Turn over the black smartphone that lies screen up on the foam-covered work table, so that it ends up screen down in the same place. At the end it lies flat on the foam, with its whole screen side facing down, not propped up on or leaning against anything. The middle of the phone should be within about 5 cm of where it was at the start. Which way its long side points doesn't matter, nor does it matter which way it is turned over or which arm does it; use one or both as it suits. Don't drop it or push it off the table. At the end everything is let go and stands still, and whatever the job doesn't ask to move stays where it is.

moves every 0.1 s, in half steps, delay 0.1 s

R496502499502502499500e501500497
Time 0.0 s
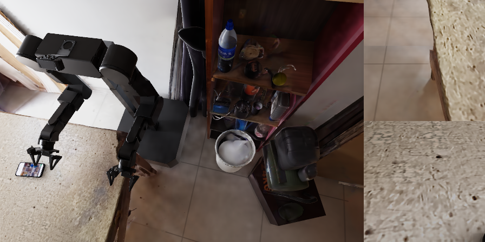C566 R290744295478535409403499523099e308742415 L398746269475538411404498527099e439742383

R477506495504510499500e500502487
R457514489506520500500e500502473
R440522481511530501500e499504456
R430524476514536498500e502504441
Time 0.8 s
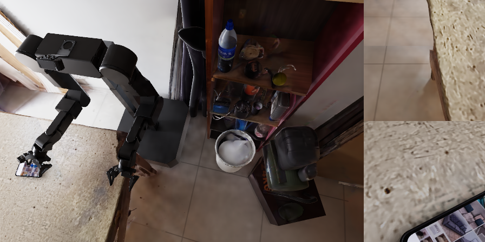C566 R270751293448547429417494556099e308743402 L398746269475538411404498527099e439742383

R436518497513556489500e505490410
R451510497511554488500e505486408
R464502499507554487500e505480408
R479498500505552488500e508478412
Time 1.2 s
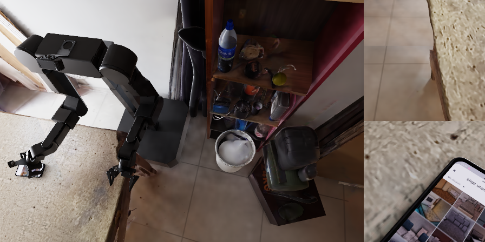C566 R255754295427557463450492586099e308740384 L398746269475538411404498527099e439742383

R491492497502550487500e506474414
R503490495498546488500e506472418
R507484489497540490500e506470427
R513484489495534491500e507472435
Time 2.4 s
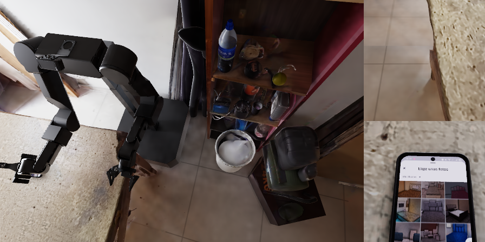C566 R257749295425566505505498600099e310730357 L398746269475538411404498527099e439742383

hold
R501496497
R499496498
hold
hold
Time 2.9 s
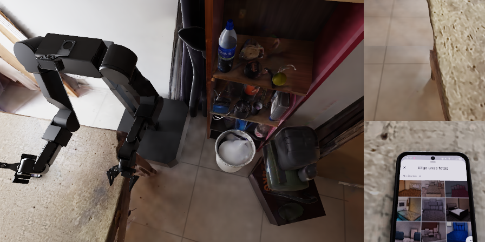C566 R257749295426567505506498600099e310730357 L398746269475538411404498527099e439742383

hold
R501516504
R502530506
R502540508
R502534508
R500532513e519508509
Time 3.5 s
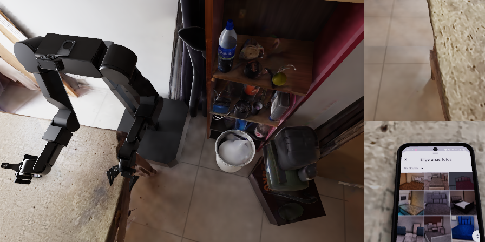C566 R257752294426567504507501600099e310730357 L398746269475538411404498527099e439742383

R498530515504500501500e522510510
R509534516500504494500
R511534509
R504532513
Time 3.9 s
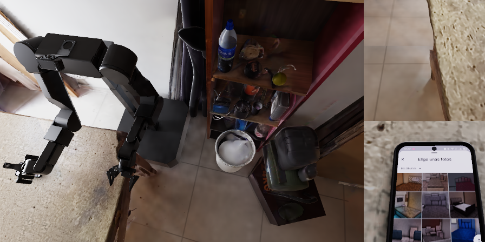C566 R256754295425565504507501600099e313730357 L398746269475538411404498527099e439742383

R505532515
R506526513
R507520510e514506506
R507518508e514504504
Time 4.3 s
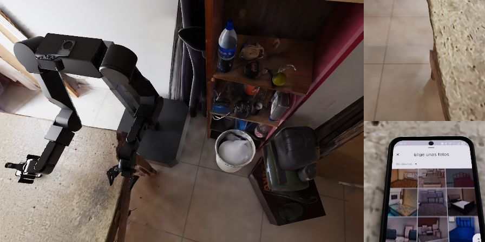C566 R256757296425566505507501600099e313731358 L398746269475538411404498527099e439742383

R507514508
R502510508
R501510508
R501510508
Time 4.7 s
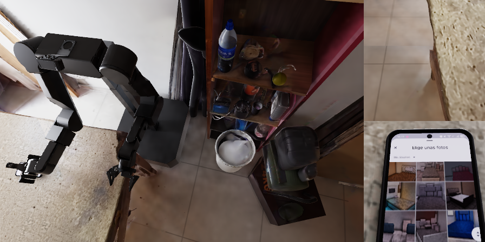C566 R257758296426567505507501600099e314731358 L398746269475538411404498527099e439742383

R499506504
hold
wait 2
R498506501
R500512500
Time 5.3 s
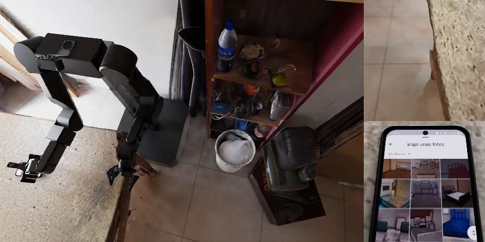C566 R257759297425566505507500600099e315732358 L398746269475538411404498527099e439742383

R501518502
R503520501
R503520501
R506520500
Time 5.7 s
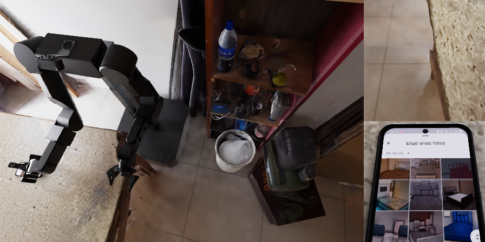C566 R256761297425566505507500600099e315732358 L398746269475538411404498527099e439742383

R508518499
R510520499
R508520498
R508520499
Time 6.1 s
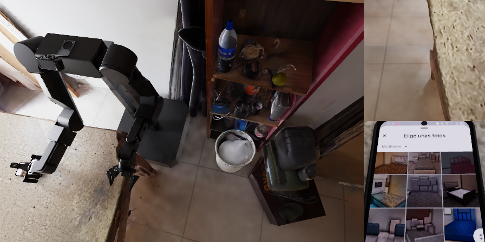C566 R256764297425565505507500600099e315732359 L398746269475538411404498527099e439742383

R508518498
R510520497
R500500500500500500500
hold
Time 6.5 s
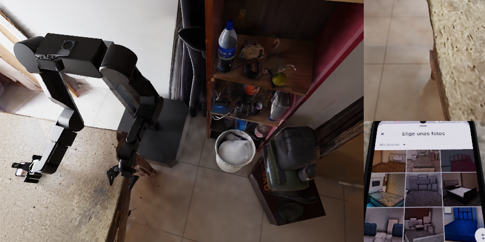C566 R256765297423564505508500600099e316732358 L398746269475538411404498527099e439742383

hold
hold
R502502499500500500461
R500502500500500500461
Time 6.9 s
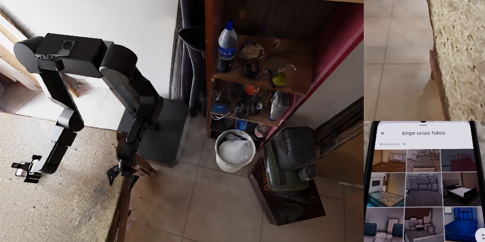C566 R256765297424564505507500600099e316732358 L398746269475538411404498527099e439742383

R500502500500500500475
R500502500500500500482
R502502499500500500482
R501502502500500500482
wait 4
R515476495500496500490 L493492498506504505460
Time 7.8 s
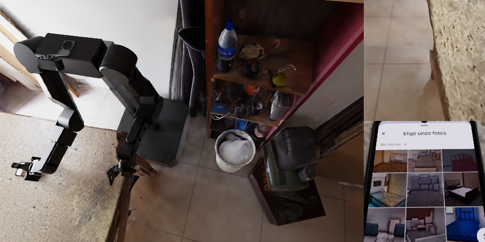C566 R256765297424564505507500600080e316732359 L398746269475538411404498527099e439742382

R530450488498494501490 L487486498511508507460
R526444483497492505490 L489474493506506506465
R517446476492478507490 L488466489507506508485
R514450472488466508490 L484470490511508509500
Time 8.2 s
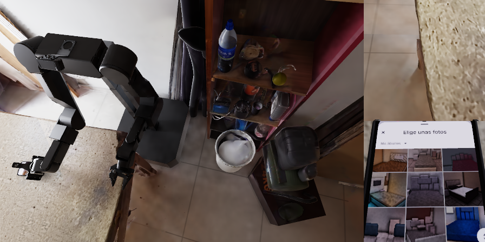C566 R261761296426567502502498600080e316733362 L395746270469545416405491530051e439743380

R515456487488462510490 L483468486509510510500
R508458493490464509490 L483468486510510512500
R500446487487464512490 L488474487511508509500
R505444482485464511490e446510548 L485474486511508509500
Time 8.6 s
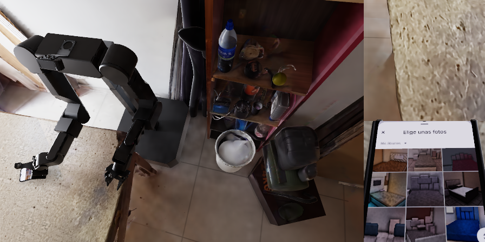C566 R267760294429568483478501597080e317738371 L390743269460551424409481536049e438743375

R513450481486462509490e439506546 L483474486513508508500
R509450482488460510490 L483478486513510508500
R514456485487462506490 L481480487514510510500
R517454482487462506490 L483488486516508510500
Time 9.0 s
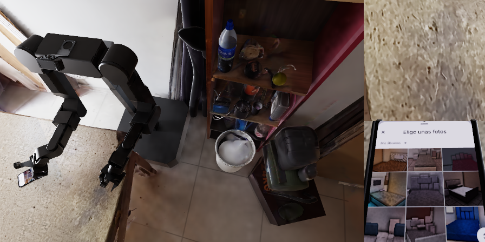C566 R270756291435565460452506588080e308740381 L384739269450555433413470540049e436742368

R518456484488462508490 L481488487516508510500
R516456484488462508490 L479488488516508510500
R519458486487462506490 L479488486516508510500
R516456484487462506490 L479490488516508512500
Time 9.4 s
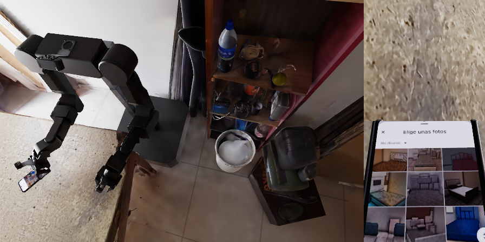C566 R276753288451562439427510568080e300740390 L380736267441559445419460543049e434741360

R516456484489462506490 L476490489516508512500
R516458484489462506490 L474492489518508511500
R519460486488462508490 L470488491517510514500e499488458
R519464488488462508490 L469488489517508514500e508486458
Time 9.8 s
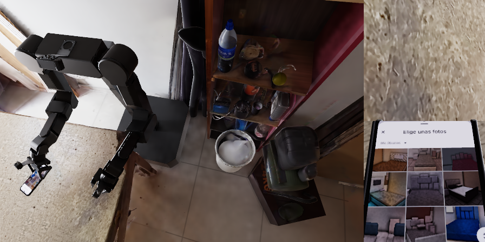C566 R280749286471559425411512544080e291737396 L375734266433560457426448543049e432740354

R521466487489462506490 L471494494517512507500
R519464486489462506490 L475496493517512507500
R520464485489462506490 L474494491517510507500
R519468486491462505490 L470494493518512509500e519478454
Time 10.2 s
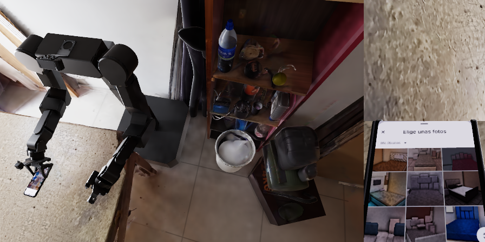C566 R286747284493555417402513517080e281733400 L369732266425559469434437541049e431737347

R518470484491462505490 L468492493518512509500e529476451
R512468477490464507490 L481502491515512502500
R511468476489464506490 L481498491517510507500
R516470476491464505490 L471498494518510509500e513476460
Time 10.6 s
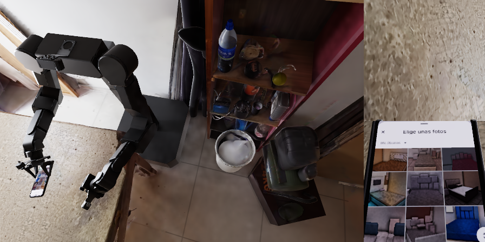C566 R292745283517552416402513488080e272727400 L363729265419556482442428538049e433734339

R512472479492464507490 L470494493518510509500e520472456
R514472479491464505490 L477502495515514502500
R512474477491464505490 L482500491516510505500
R511474476490464503490 L475500493517510507500e509474463
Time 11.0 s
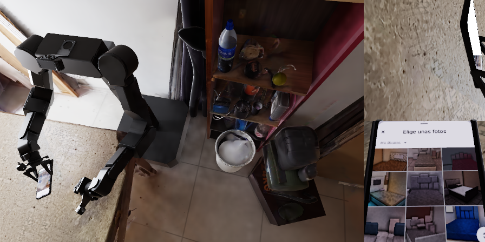C566 R297743282537549421407511464080e266722396 L357727265414551494450420534049e434730333

R511476476492466502490 L469498495520510510500e514470458
R509476476493466504490 L477504495515512502500
R512476477493464504490 L484506490518508505500
R511476476492464502490 L474504496519510507500
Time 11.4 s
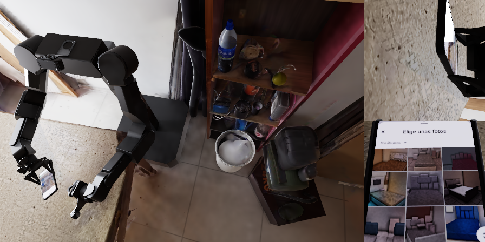C566 R304740280560546434424509436080e260715386 L351726264410544508460412526049e433725326

R509476476492466502490 L470502497518512509500e503470461
R511480476493466504490 L461496502518512511500e502466460
R505484477495482504490 L483510499508508498500
R509484474494484502490 L499512492510504499500
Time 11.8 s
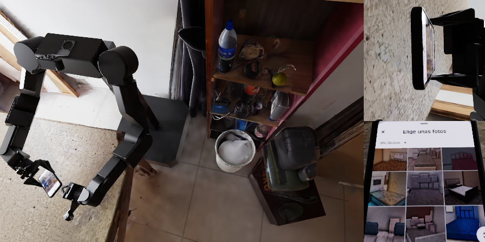C566 R306738279574544450442505419080e258709375 L344724265409535520469407519049e431721320

R521486487494476502490 L492508496512506505500e507478477
R517482476494478502490 L484502497510506505500e506474473
R510478478494486502490 L496510495505504494500
R509484481496490501490 L500510494506502498500
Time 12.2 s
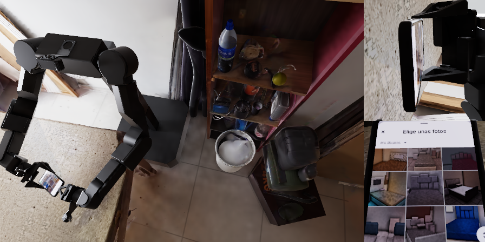C566 R309737278581543460454504411080e260706368 L341724266408530526473405514049e431718317

R513486488494484502490 L496510499507504502500
R517482482492480502490 L488506502510504505500e504478480
R518474478492480501490 L485504500510504505500e505474475
R510476478496490499490e499466463 L497512499502506493500
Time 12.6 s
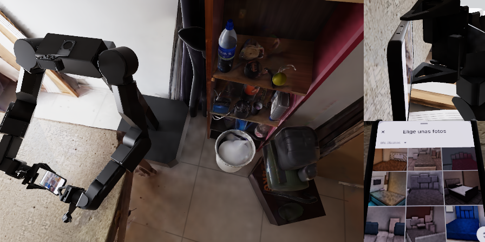C566 R310738278584544468463503407080e261704363 L340724266407524529478403509049e431717315

R505482482e493474479 L510512491
R500488494 L508508493
R492486494 L507506496
R491484492 L505504496
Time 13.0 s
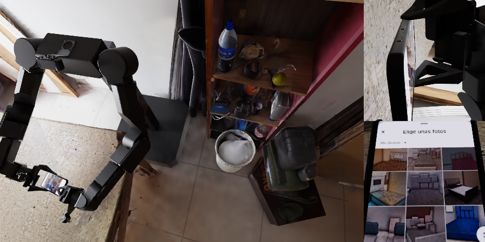C566 R313737276586543472468503405080e262701358 L338725266409525532476403508049e431714313

R493486492 L505504496
R496488493 L505502496
R499496498 L505502496
hold
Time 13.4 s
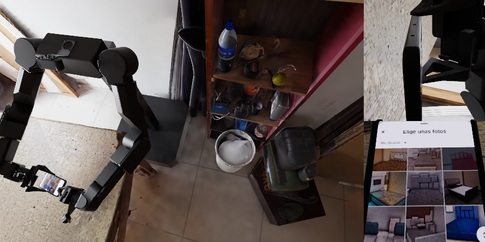C566 R312735275586542471468502405080e261700358 L339725266409526532476403509049e431714313

hold
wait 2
L479510507
L464516511
L455518516
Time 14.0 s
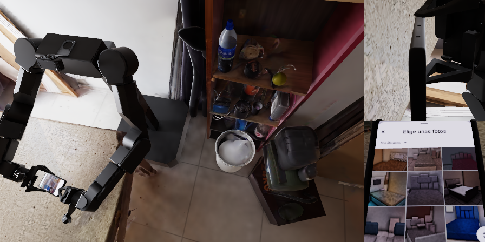C566 R312735275586543471468501405080e261700358 L339726265409526531475404509049e432714313

L454514519
L460510519e482492491
L469508514e490488488
L477504514
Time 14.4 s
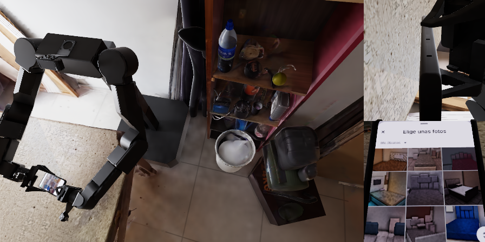C566 R312735275586543471468501405080e261700358 L333729267408526530475404508049e428714312

L481504506
L478504509
L480506509
L475502512
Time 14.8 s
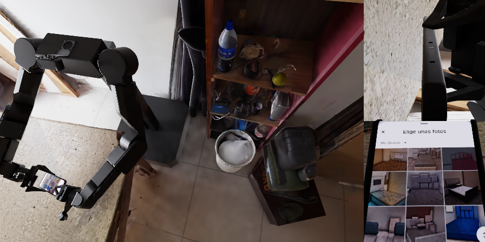C566 R312735275586543471468501405080e261700358 L331731268409527531474404508049e427713311

L473500515e487494493
L477498514501504502486e491494492
L488496508500504500486
L492494501501500502492
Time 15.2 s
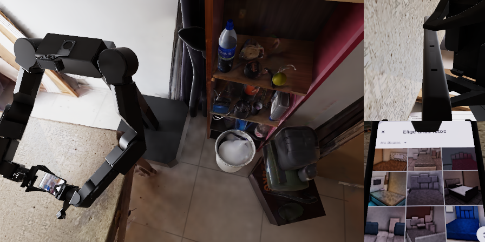C566 R312735275586543471468501405080e261700358 L328731269409527531474404508039e426712311

L493496504
L493498504
L495498504
L495498504500500500465
L495498504501500502465
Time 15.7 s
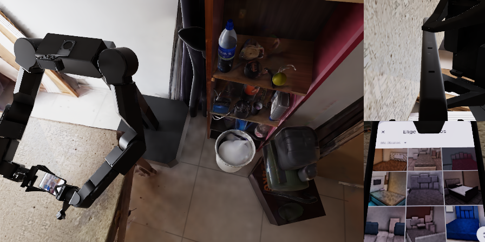C566 R312735275586543471468501405080e261700358 L328731269409527531474404508028e426712310

L495496504501500502480
L495498504500500500490
L495498504500502500489
L497498503500500500489
L496498501
L496498501
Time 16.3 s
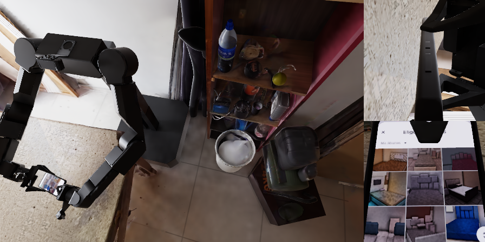C566 R312735276586543471468501405080e261700358 L328731269409527531474404508011e426712310

L497498503
hold
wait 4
R499500498501500502522
R499500498501500502522
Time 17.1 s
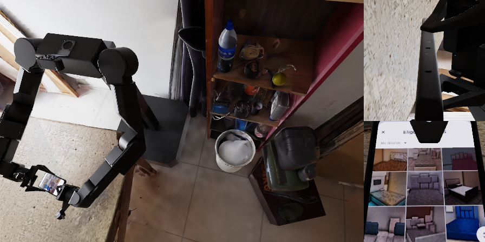C566 R312735276586543471468501405081e261700358 L328731269409527531474404508011e426712310

R499498498500500500518
L505498496
L506502494
L506502494
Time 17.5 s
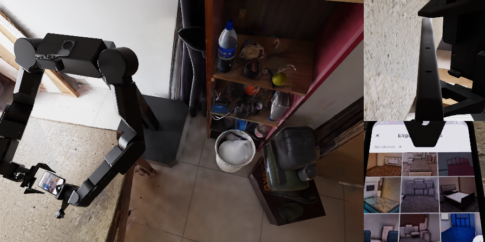C566 R312735275585543471467501405099e261700358 L327731270409527532474404508011e426712311

L506502494
R492484502501500502500 L506502494
R489470506502500506500 L505502496
R485468507501500508500 L503502497
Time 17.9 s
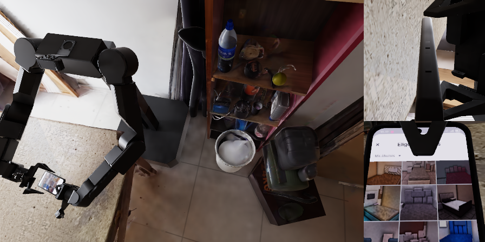C566 R312733275586543471467502405099e260699358 L327731270409527532475404508011e426712311

R482476508501500508500
R488486508502498508500e475464502
R494488506502498506500e479464498
R490488507501498508500
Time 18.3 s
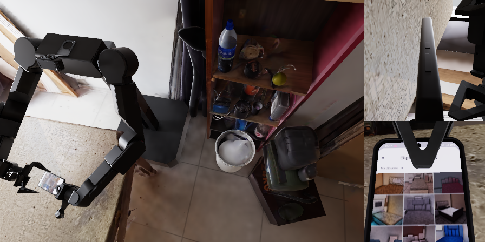C566 R310727275584546471467501406099e257694358 L327731270409527532475404508011e426712311

R490492507 Le506490492
R494492508 Le505488490
R494490506501500504500 L503500497
R493494504e488476502 L506498494
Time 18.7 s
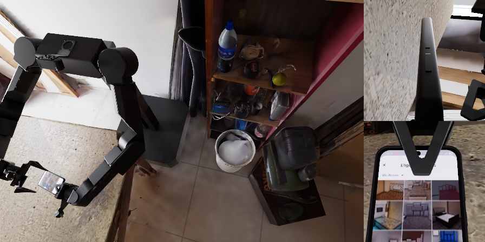C566 R309725276583548472467501406099e255690358 L326731270409527532474404508011e426711310

R494500506e489478499 L503500497459512515490
R494506506 L501500497419524530490
R497506505 L502512499411526530490
R497504505 L499516498413524530490
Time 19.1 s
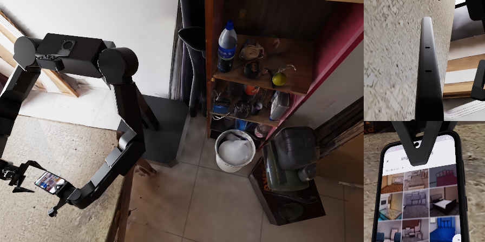C566 R308724276583549472467500406099e253688358 L327729270409526532493413550011e425710309

R497504505 L498512494415524529490
R497504503 L489504497413526532490
R496502501 L485496498414526533490
L487484492420524538490
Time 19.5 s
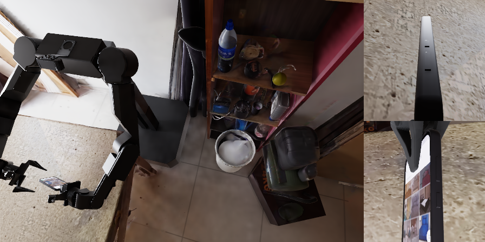C566 R308724276582549472467500405099e253687359 L329733270410531532519462591011e422704304

Re497486497 L491468492408530546490
Re494484495 L492458502389540548490e540452473
L502466518383548541490
L503482530399542532490
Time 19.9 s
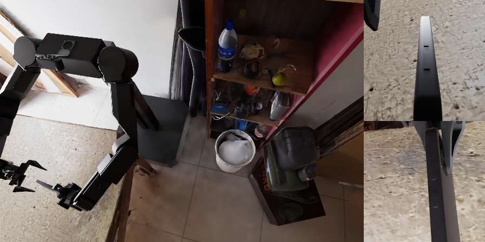C566 R308725277582550472467501406100e253686358 L327732266408527527536539585011e423697300

R504498499 L492496534407538531490
R504500499 L492498536410538533490
L497506530412534532490
L503510522413532532490
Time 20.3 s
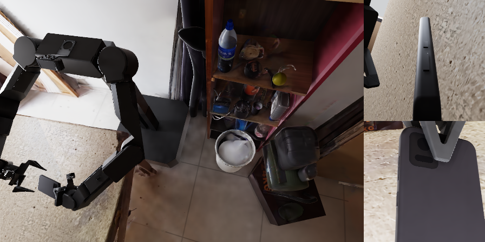C566 R308724277582549472467501406100e252686358 L326729267408527530534591523011e429695299

L504512518453518517490
L502516512494504502490
L502510508
L502506508
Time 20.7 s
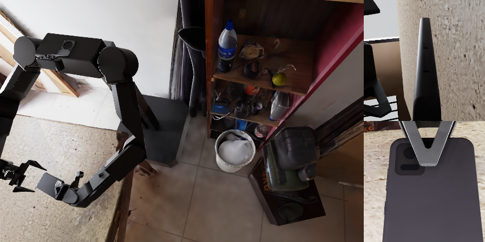C566 R308724277582549472467501406100e252686358 L326730269409527531525596490011e430697300

L502506508
L502508508
L502506506
L501504504
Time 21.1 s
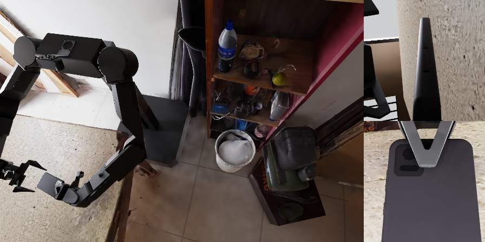C566 R308724277582549472467501405100e252685358 L326730269409527532525596491011e430697300

hold
hold
hold
hold
